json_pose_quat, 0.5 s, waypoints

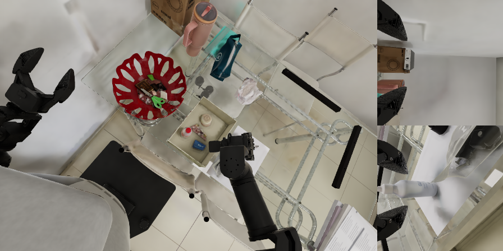R 546 -378 79, 40 -50 -77, 79 62 0, 67. L 304 313 375, 96 3 29, 2 -100 3, 92. Camera 241 -66 855, 26 -2 -97, 58 -80 17
{"right": {"position": [0.546, -0.378, 0.079], "rotation": [0.308, 0.411, 0.845, -0.149], "gripper": 0.067}, "left": {"position": [0.304, 0.313, 0.375], "rotation": [0.001, -0.595, -0.017, -0.804], "gripper": 0.092}}

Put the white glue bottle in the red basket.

{"right": {"position": [0.545, -0.377, 0.077], "rotation": [0.306, 0.411, 0.846, -0.150], "gripper": 0.026}, "left": {"rotation": [0.001, -0.595, -0.016, -0.804]}}
